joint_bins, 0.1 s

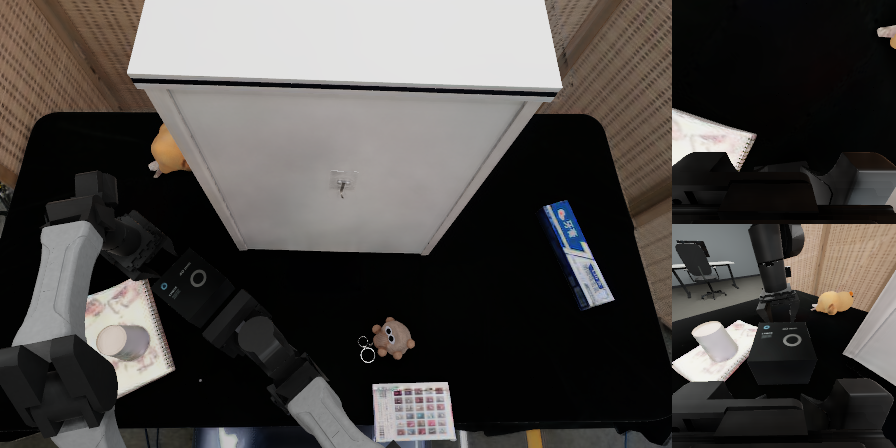R joints 50 124 74 26 -9 -4, 355 200 46, 47 78 -41, 86 -51 0, 51. L joints 19 137 120 -68 6 -41, 443 352 48, 12 -8 -99, 85 -50 14, 50. Camera 239 -1 906, 36 2 -93, 13 -99 3

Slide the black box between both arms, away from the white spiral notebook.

129 132 135 125 129 128 180 127 125 122 130 128 127 178
